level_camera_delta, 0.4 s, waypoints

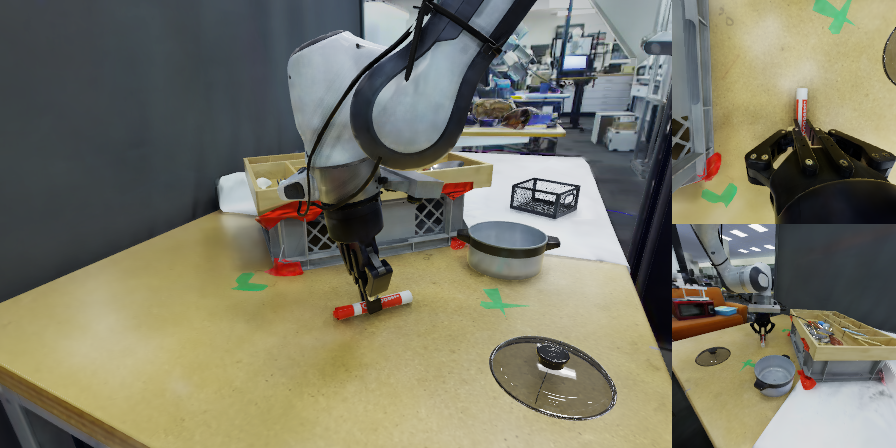R 39 300 488, 16 98 6, 35 0 -94, 16. Camera 315, -1 35 94, 100 4 0

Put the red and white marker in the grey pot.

R522437512500501500484
